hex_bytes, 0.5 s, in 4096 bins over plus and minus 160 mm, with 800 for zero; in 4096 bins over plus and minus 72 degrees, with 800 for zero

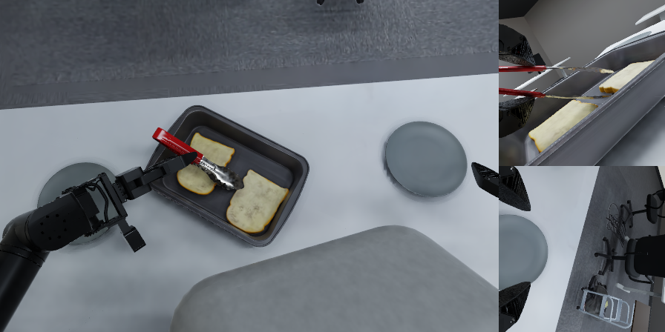R 464 649 246, -36 59 72, 90 1 44, 92. L -136 764 280, 79 29 54, -48 84 25, 41. Camera 870, 0 95 32, 100 0 0

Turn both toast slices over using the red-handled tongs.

8008008008008008000008A477D86C82A7FC7BA903
